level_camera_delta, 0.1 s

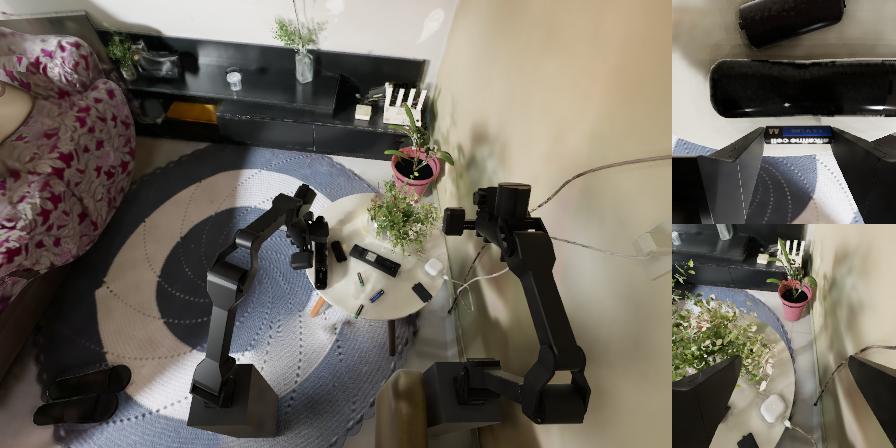R 349 688 497, 0 65 76, 100 0 0, 86. L -67 942 537, 23 97 2, 2 1 -100, 48. Camera 959, 1 83 56, 100 -2 0

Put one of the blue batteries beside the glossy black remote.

R500500500500500500500 L499506500499500500496
